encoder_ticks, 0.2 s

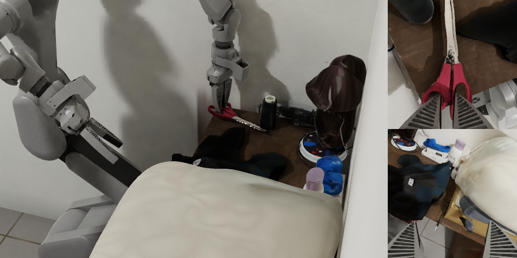R joints -139 -62 66 -167 114 -62 -56, 369 -264 221, 76 1 -64, 32 -88 36, 119. L joints -39 -11 -166 -87 -159 31 -29, 498 272 41, -2 1 -100, -35 -94 0, 20. Camera 971 -1390 1241, -26 76 -60, 95 32 0
464,1342,2796,144,3348,1339,1412,119,1607,1919,156,1060,243,2398,1713,20

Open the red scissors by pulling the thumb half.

464,1342,2796,144,3348,1339,1412,119,1560,1912,150,1018,338,2337,1666,14
